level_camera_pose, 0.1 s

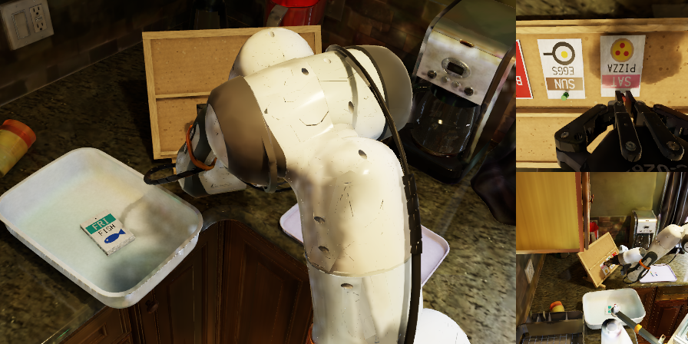R -25 710 959, -16 58 80, -98 0 -19, 8. Camera 837, 5 68 73, 100 -8 0
R494677490484558580402500481008

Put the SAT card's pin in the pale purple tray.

R494677489485557581402502480000
